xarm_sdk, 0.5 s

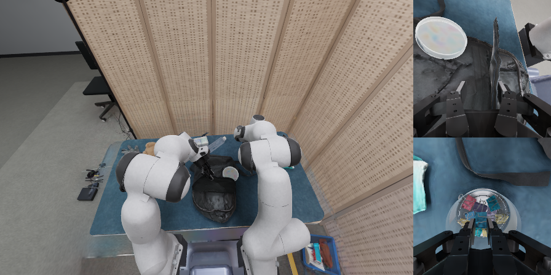R 618 -292 67, -1 0 -100, -2 100 0, 16. L 373 -1 137, -38 -54 -75, -91 5 42, 44. Camera -114 -11 1091, 64 3 -77, 1 -100 -3
right.set_servo_cartesian([618.3, -292.4, 66.8, -179.9, -0.6, -178.7])
right.set_gripper_position(164)
left.set_servo_cartesian([373.4, -0.7, 136.6, 150.9, -30.4, -77.2])
left.set_gripper_position(436)

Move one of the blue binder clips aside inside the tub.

right.set_servo_cartesian([624.7, -292.8, 63.5, -177.9, 14.9, -189.8])
right.set_gripper_position(5)
left.set_servo_cartesian([373.2, -0.9, 136.8, 150.8, -30.4, -77.1])
left.set_gripper_position(437)
